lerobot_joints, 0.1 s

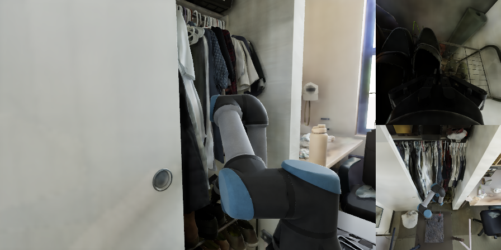R joints -219 -28 126 -221 -78 -44, 533 -196 -155, 55 -18 -82, 6 -97 25, 6. Camera -166 480 403, 80 -59 -11, -60 -80 -3
{"j1.pos": -219.3, "j2.pos": -27.9, "j3.pos": 125.8, "j4.pos": -221.3, "j5.pos": -77.7, "j6.pos": -43.6, "grip.pos": 7}

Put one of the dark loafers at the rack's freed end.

{"j1.pos": -219.2, "j2.pos": -28.3, "j3.pos": 126.0, "j4.pos": -221.6, "j5.pos": -77.7, "j6.pos": -43.6, "grip.pos": 0}
